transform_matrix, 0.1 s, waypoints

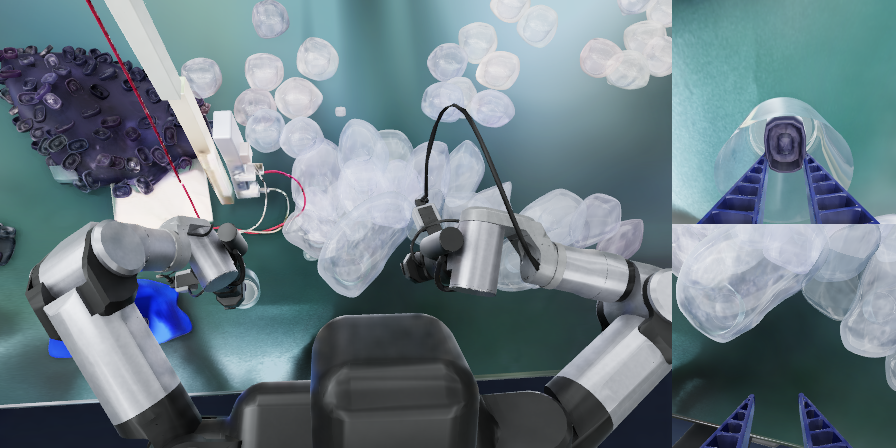R 313 -153 211, 23 14 -96, 26 -96 -8, 38. L 322 235 48, 0 0 -100, 100 6 0, 30. Camera 64 27 1197, 33 -1 -94, -4 -100 0
right matrix: 0.939 0.258 0.228 0.313 0.230 -0.963 0.141 -0.153 0.255 -0.080 -0.964 0.211; gripper: 0.038
left matrix: -0.060 0.998 -0.001 0.322 0.998 0.060 0.001 0.235 0.001 -0.001 -1.000 0.048; gripper: 0.030

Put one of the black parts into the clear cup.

right matrix: 0.939 0.260 0.226 0.313 0.232 -0.962 0.144 -0.154 0.255 -0.083 -0.963 0.211
left matrix: -0.057 0.998 -0.001 0.322 0.998 0.057 -0.002 0.235 -0.002 -0.002 -1.000 0.049; gripper: 0.042
